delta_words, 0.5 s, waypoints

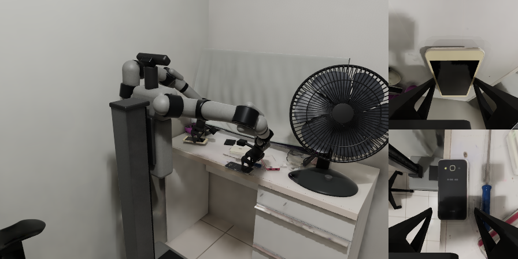R 275 684 1328, -34 90 26, 60 -1 80, 89. L 16 683 1696, -21 97 7, -34 -1 -94, 78. Camera 715, 0 34 94, 100 0 0

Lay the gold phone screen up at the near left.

R left 2 down 10 away 1 tipaway 0 open 1 L right 1 down 10 near 1 tipaway 0 close 10
